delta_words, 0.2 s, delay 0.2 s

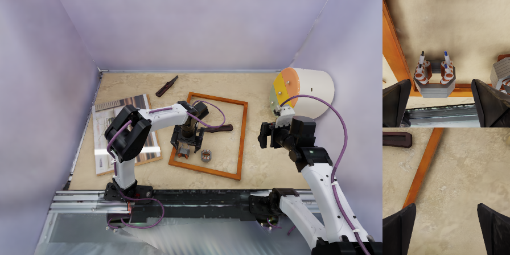R 326 695 344, -12 66 74, 99 0 16, 78. L -20 809 338, 1 100 -2, 98 -1 -21, 78. Camera 856, 0 88 48, 100 0 0

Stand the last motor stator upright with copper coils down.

R left 2 ccw 1 open 1 L left 9 down 9 near 6 tipnear 1 cw 1 tipleft 1 open 1
